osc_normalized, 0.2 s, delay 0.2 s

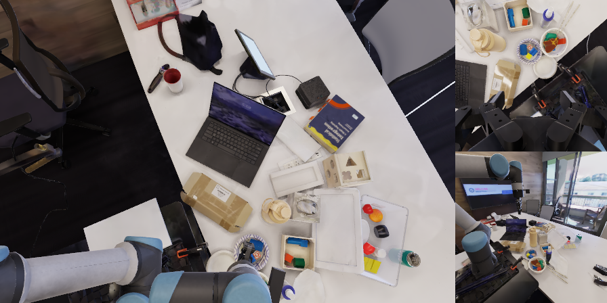R 324 3 487, 0 -1 -100, -65 -76 1, 85. Camera 344 134 1213, 10 23 -97, 92 -40 0

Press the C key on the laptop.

[0.044, 0.131, -0.041, 0.014, -0.021, -0.069, -0.06]
